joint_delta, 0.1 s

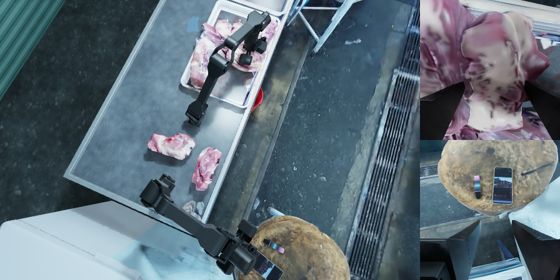R joints -11 94 90 -52 0 0, 412 -267 228, 55 -11 -83, -19 -98 0, 46. L joints 73 128 115 -79 0 66, 119 596 93, 0 -3 -100, 14 -99 3, 86. Camera 197 -86 1082, -8 18 -98, 92 39 0

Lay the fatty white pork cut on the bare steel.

R500500500500500500501 L500504479519501498500
